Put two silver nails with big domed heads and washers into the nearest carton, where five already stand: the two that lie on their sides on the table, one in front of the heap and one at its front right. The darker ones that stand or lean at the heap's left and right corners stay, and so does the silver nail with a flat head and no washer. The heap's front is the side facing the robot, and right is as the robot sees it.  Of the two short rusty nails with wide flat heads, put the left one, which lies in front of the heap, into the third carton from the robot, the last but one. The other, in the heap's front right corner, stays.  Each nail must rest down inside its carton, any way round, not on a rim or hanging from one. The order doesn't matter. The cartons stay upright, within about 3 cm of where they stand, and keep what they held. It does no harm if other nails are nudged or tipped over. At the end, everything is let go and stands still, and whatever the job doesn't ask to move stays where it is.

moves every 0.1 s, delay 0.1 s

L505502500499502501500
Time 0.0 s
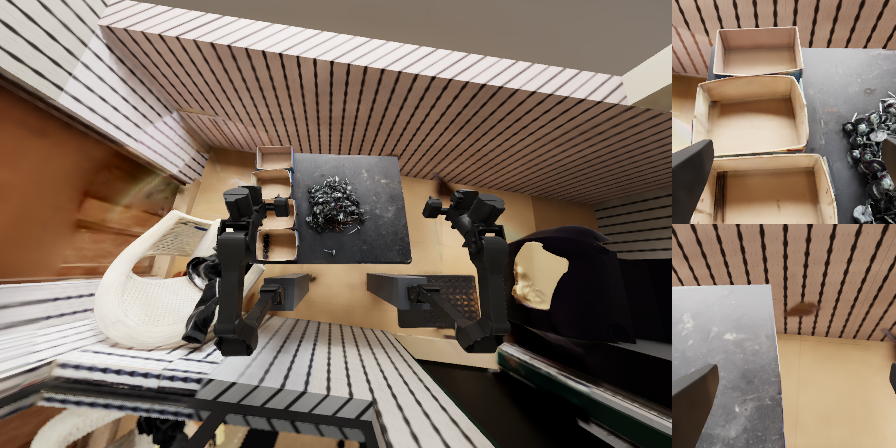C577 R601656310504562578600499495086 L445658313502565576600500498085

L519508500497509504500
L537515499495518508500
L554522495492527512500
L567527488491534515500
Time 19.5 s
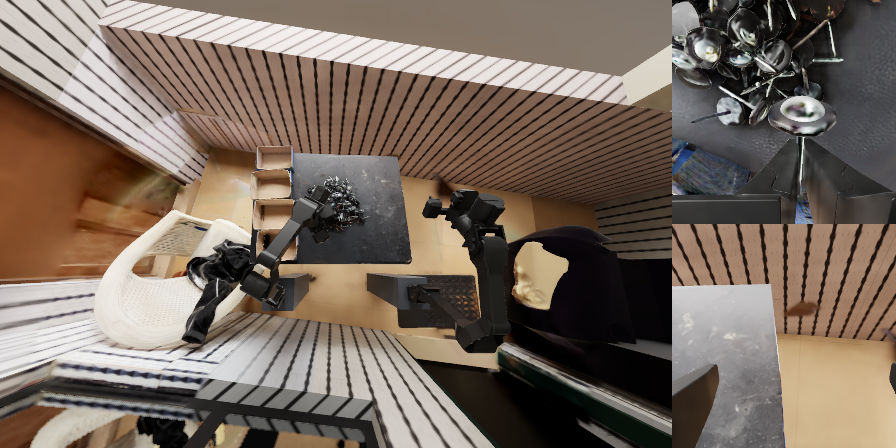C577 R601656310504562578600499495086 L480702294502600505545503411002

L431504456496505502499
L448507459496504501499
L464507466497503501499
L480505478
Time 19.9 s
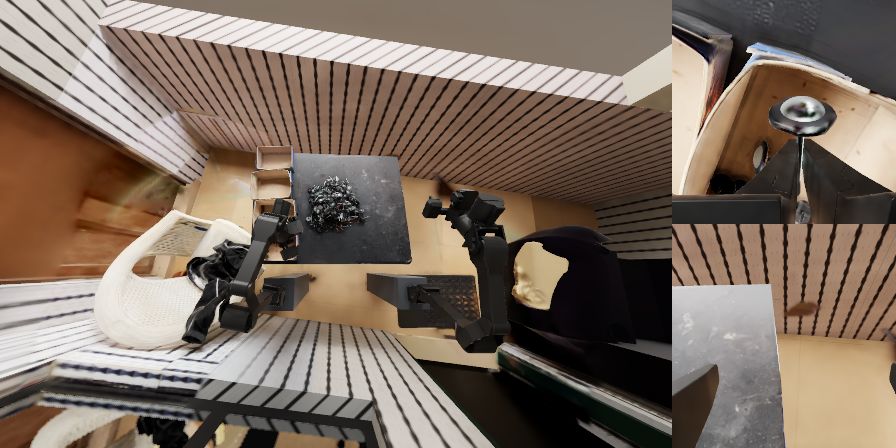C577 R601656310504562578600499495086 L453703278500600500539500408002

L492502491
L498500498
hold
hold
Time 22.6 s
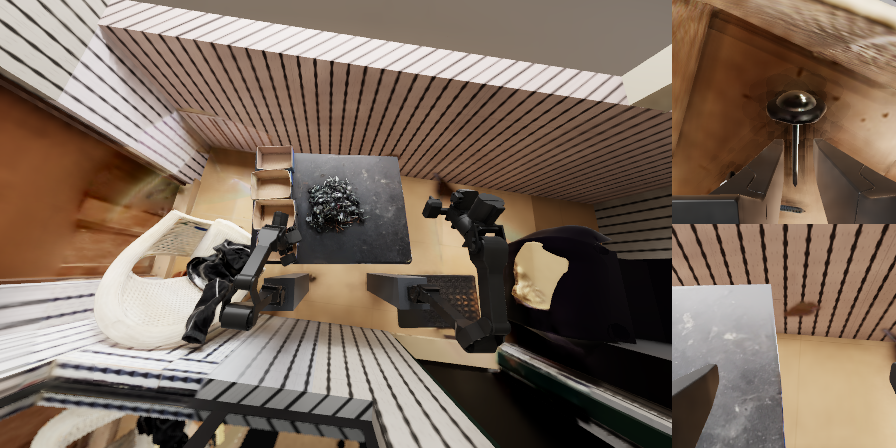C577 R601656310504563578600499495086 L450724275500600499539499408015

hold
L500494500
L500489500
L500486501
L500485500
L500485500
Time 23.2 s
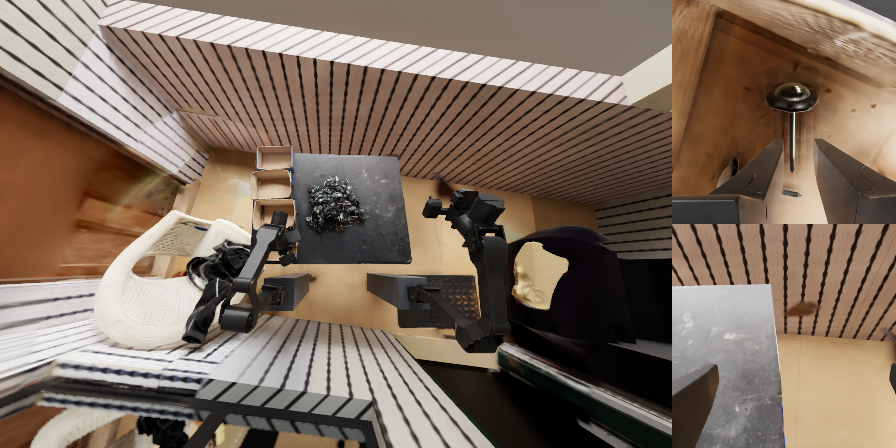C577 R601656310504563578600499495086 L450720275500600499539499408015

L500485500
L500485500500500500508
L500485500500500500508
L500485500500500500505
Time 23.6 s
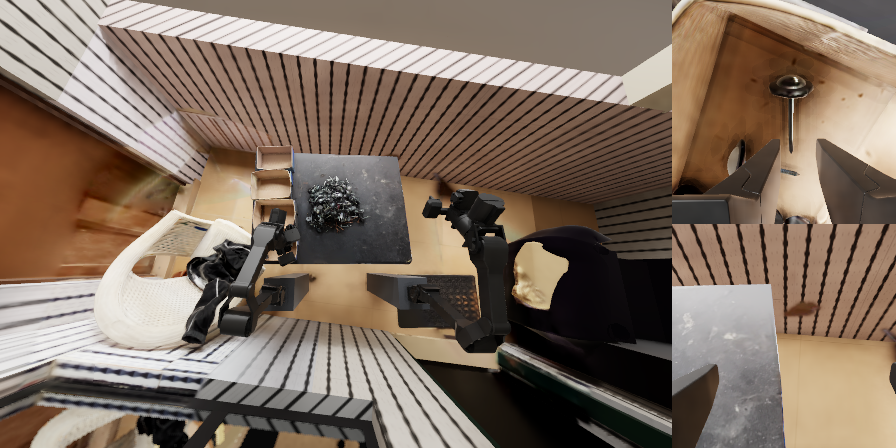C577 R601656310504563578600499495086 L450713275500600499539499408023

L500485500
L500486500
L500486500
L500491500
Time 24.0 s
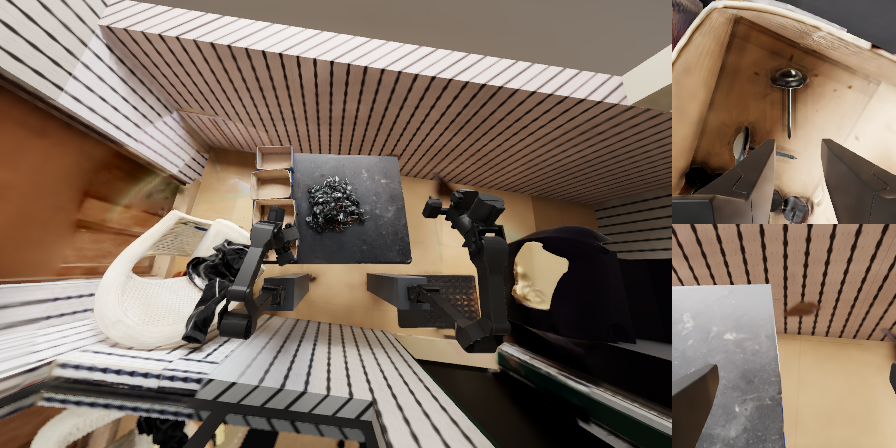C577 R601656310504563578600499495086 L450707275500600499539499408023

L500496500
hold
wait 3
L502499503500502500500
L511497512501508500500
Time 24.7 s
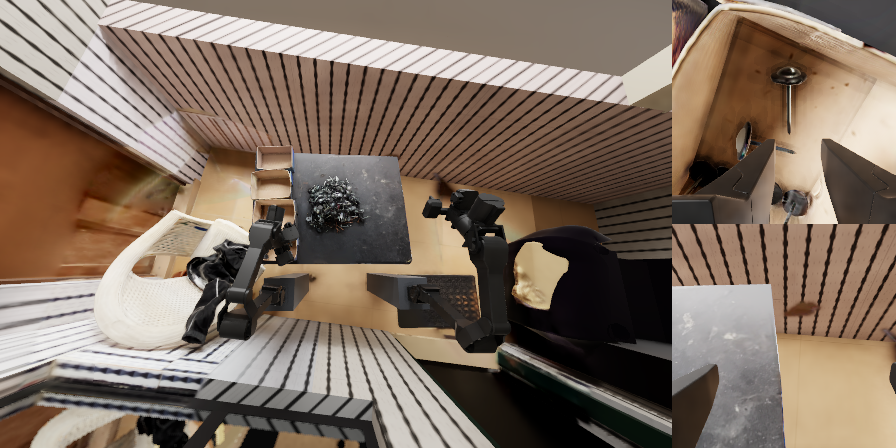C577 R601656310504563578600499495086 L450706275500600499539499408023

L524493524501516499500
L537491533502523499500
L550492539503529500500
L564495538503533500500
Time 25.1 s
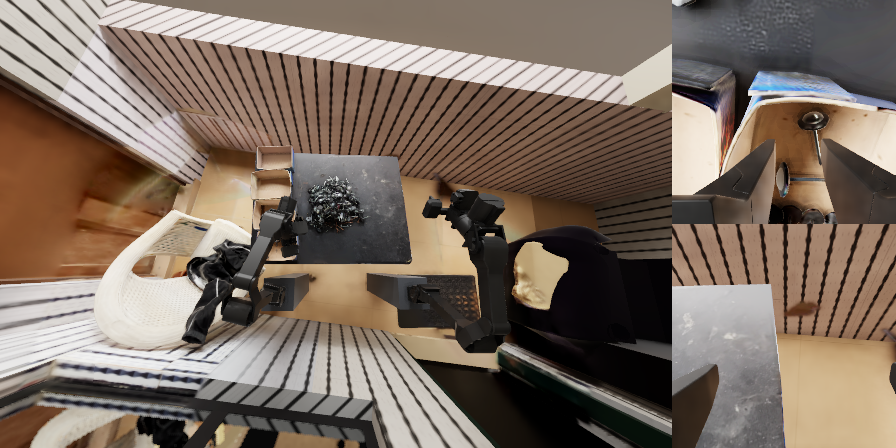C577 R601656310504563578600499495086 L464704287501600501510501400023

L574499534503535500500
L580502526503535499500
L582506517502533499500
L579509508502530499500
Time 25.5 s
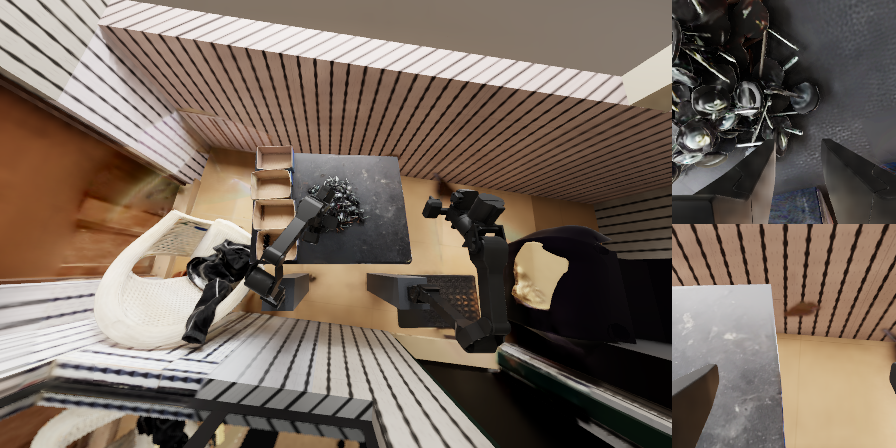C577 R601656310504563578600499495086 L491704297503600503468504405023

L569511501502526499500
L553510496502520500500
L532506496501512500500
L512502498501505500500
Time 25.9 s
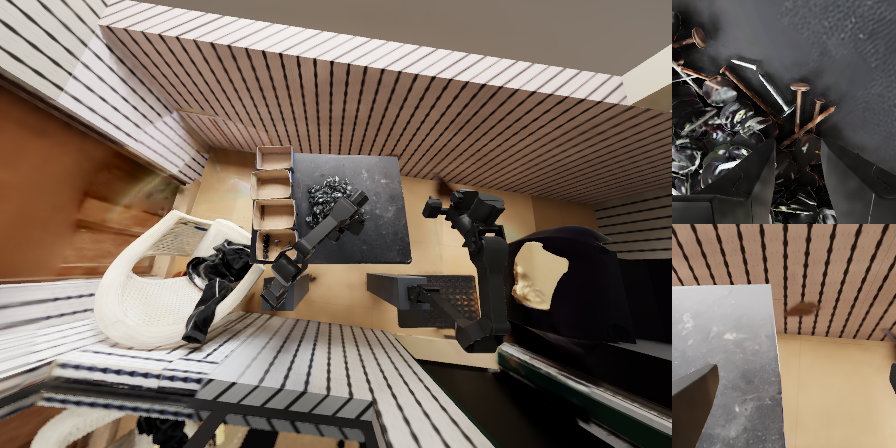C577 R601656310504563578600499495086 L518709296505600504437506423023

L501501500
hold
hold
hold
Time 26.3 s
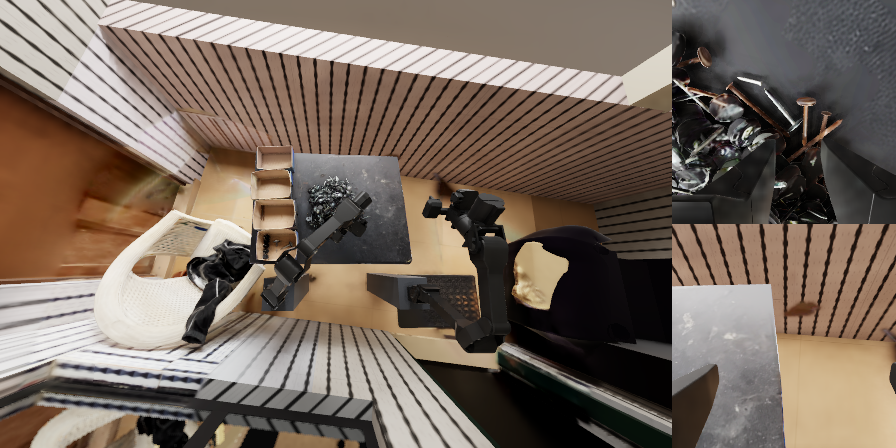C577 R601656310504563578600499495086 L518709296505600504437506423023

hold
L501514498497500502500
L500539494494500505500
L499547492493500506500
L499528494496500504500
L501507499
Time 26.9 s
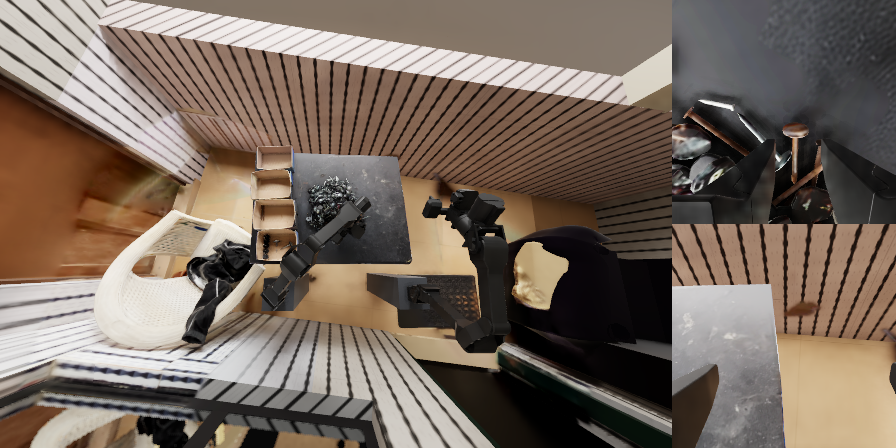C577 R601656310504563578600499495086 L517723294498600497436497423023

hold
hold
hold
hold
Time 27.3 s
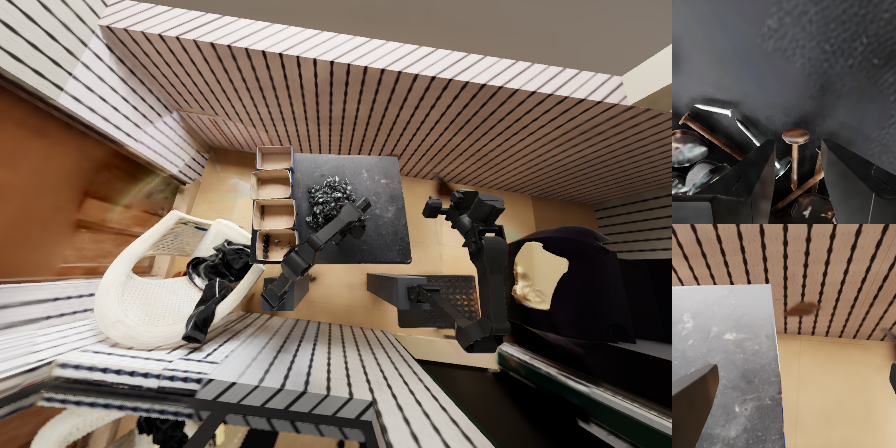C577 R601656310504563578600499495086 L517723294499600498436497423023

L500500500500492500500
L499501499500485500500
L500501499500481500500
L500501500500481500500
L500500500500481500500
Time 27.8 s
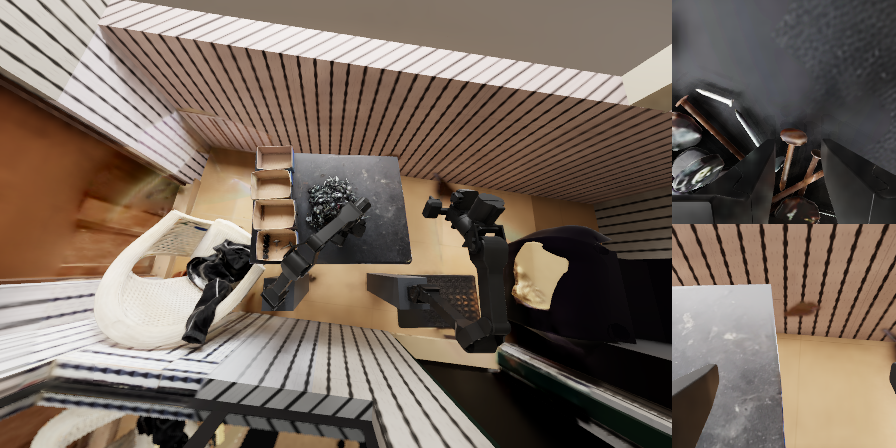C577 R601656310504563578600499495086 L517723294498600498453497412023

L500500500500480500500
L500500500500481500500
L500500500500481500500
L500501500500481500500
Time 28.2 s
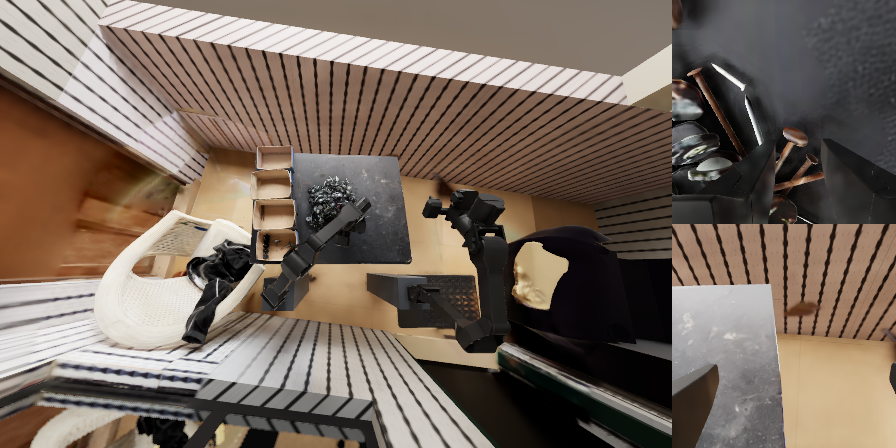C577 R601656310504563578600499495086 L517723294498600498478498402023

L500501500500481500500
L501500499500481500500
L501500499500481500500
L500501500500481500500
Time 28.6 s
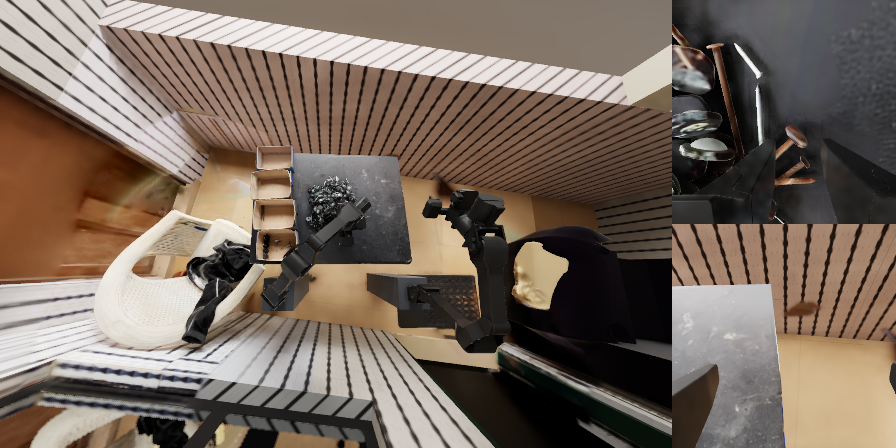C577 R601656310504563578600499495086 L517723294498600498505499400023

L500501500500481500500
L500501499500481500500
L501500499500481500500
L500501500500481500500
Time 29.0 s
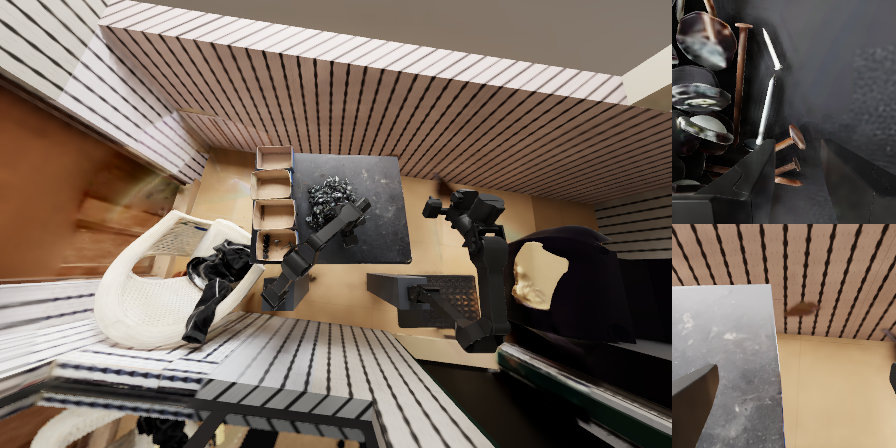C577 R601656310504563578600499495086 L517723294498600499531499405023

L501500500501481500500
L500501500500481500500
L500501500500481500500
L501500499500481500500
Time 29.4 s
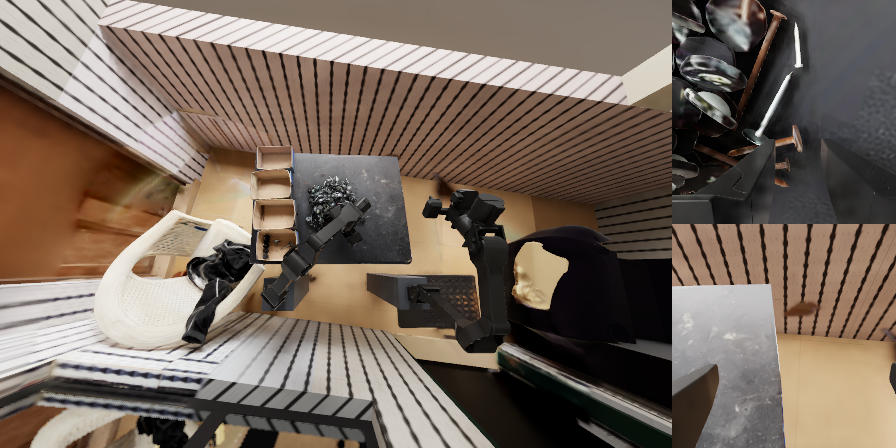C577 R601656310504563578600499495086 L517724294497600499555501417023

L500500499500481500500
L500501500500481500500
L500501500500481500500
L500501500500481500500
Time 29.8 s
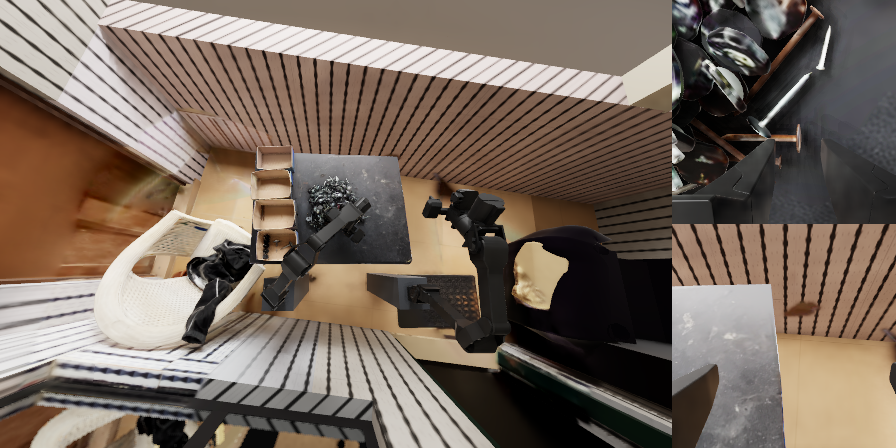C577 R601656310504563578600499495086 L517724294497600499575502434023

L501500500500481500500
L501501500500481500500
L500501500500481500500
L500501499500481500500
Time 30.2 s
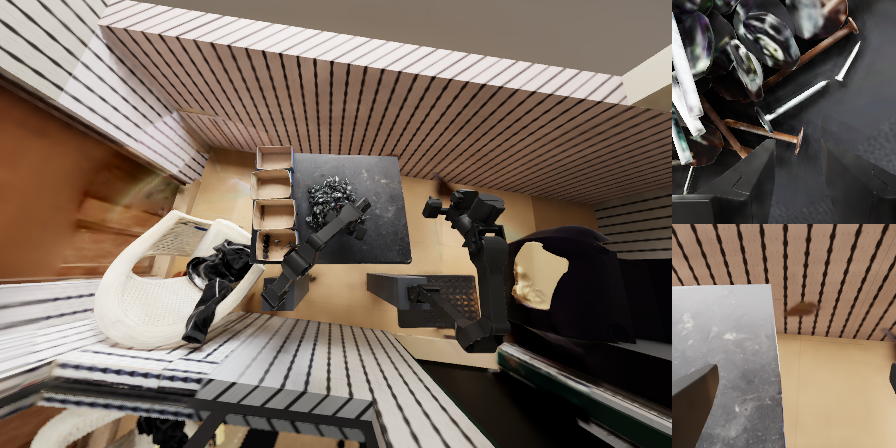C577 R601656310504563578600499495086 L517724294496600499590503457023

L500500500500481500500
L500500500500481500500
L501500500500481499500
L500501499500481500500
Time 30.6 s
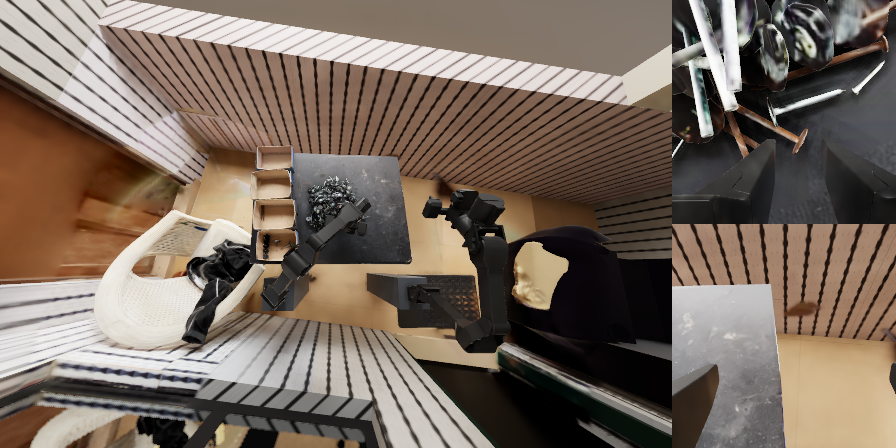C577 R601656310504563578600499495086 L517724294496600498598504482023

L500501499500481500500
L501500500500481500500
L501500500500481500500
L501499500501481500500
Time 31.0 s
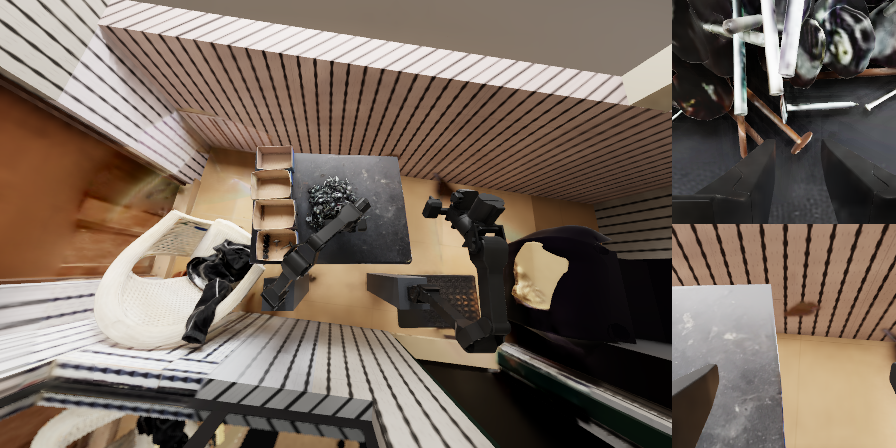C577 R601656310504563578600499495086 L517724294496600498600505509023

L500500499500481500500
L500500499500481499500
L500500500500481499500
L500501499500481500500
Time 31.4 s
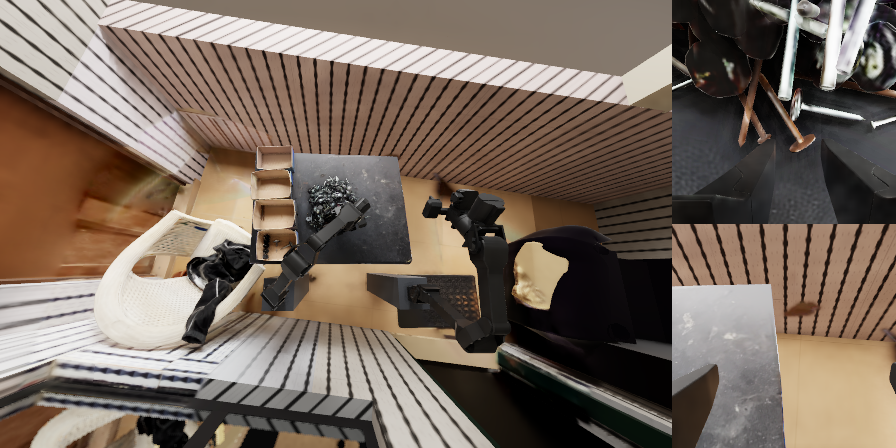C577 R601656310504563578600499495086 L517725294496600498594505535023

L501500499500481500500
L500500500500481500500
L501500500500481500500
L501500500500481500500
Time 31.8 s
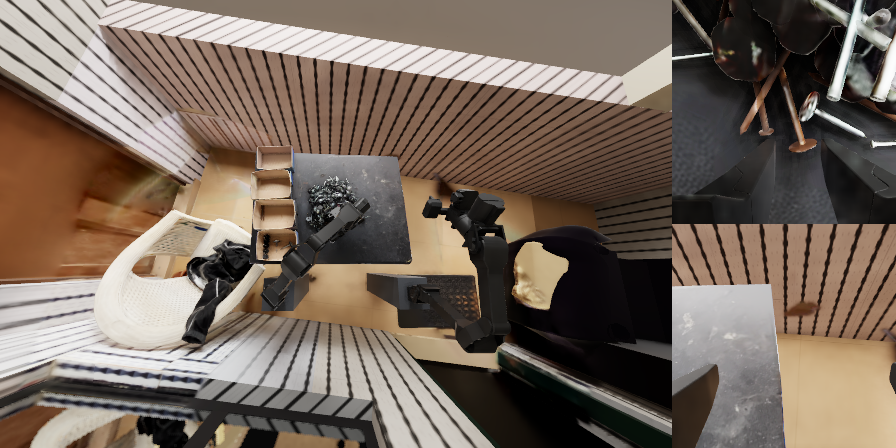C577 R601656310504563578600499495086 L517725294496600497581505558023

L501500500500481500500
L500503500500488500500
L500505500500496500500
L500505500
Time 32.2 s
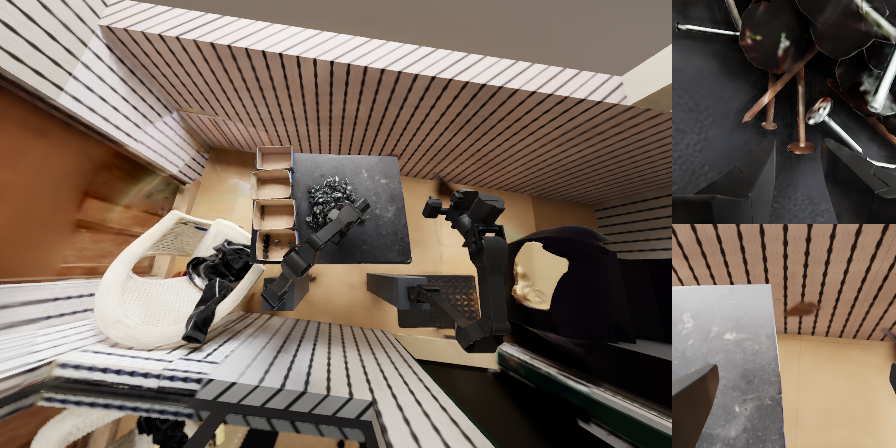C577 R601656310504563578600499495086 L517726294496600497567505574023

L500504500
L500502500500500500484
L500501500500500500484
L500500500500500500494
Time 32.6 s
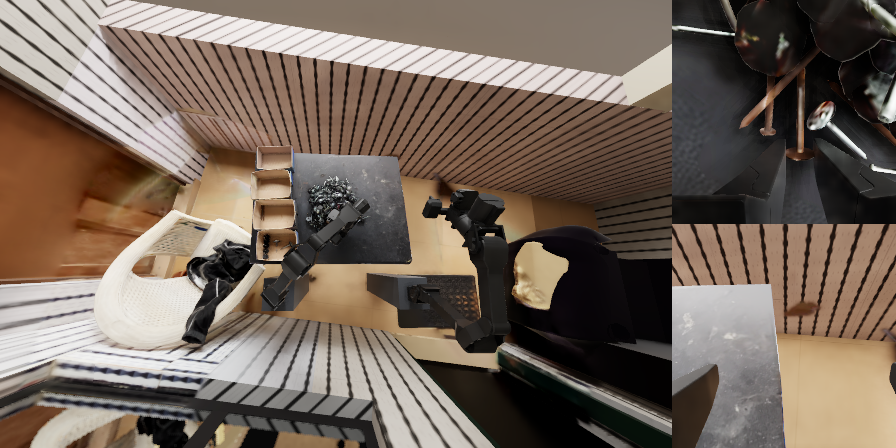C577 R601656310504563578600499495086 L517727294495600497567505574012

hold
hold
hold
L500494500
L500488500
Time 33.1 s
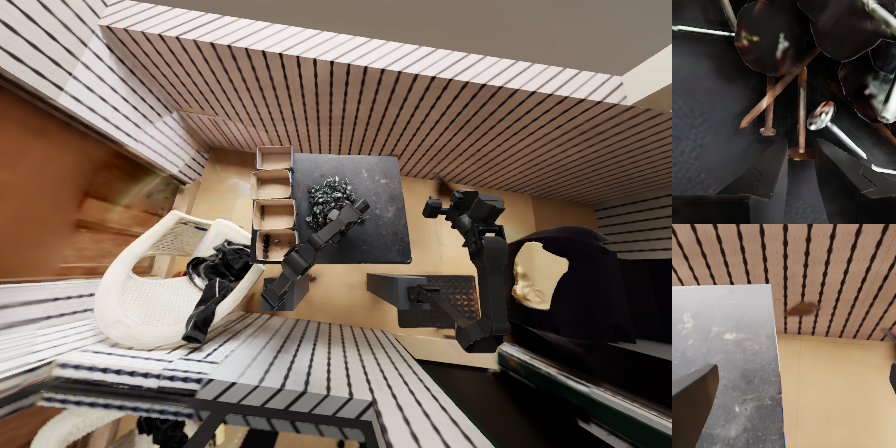C577 R601656310504563578600499495086 L517726294496600497567505574012

L500485500
L500485500501500499490
L500486500
L500486500502500498490
